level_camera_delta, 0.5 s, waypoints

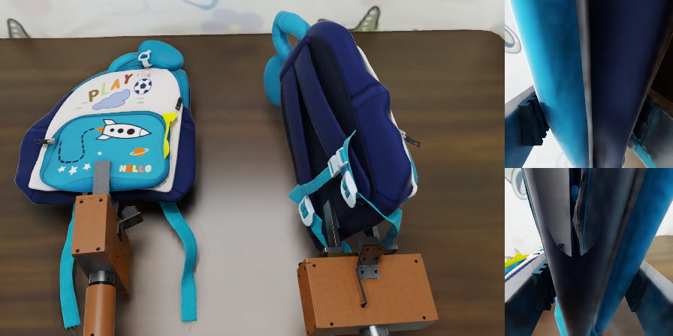R 130 761 241, -11 12 99, 97 21 9, 42. L -226 853 324, -8 17 98, 2 99 -17, 47. Camera 957, 0 93 37, 100 0 0

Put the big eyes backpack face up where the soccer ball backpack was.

R512505499516501436458 L501543503475500498541
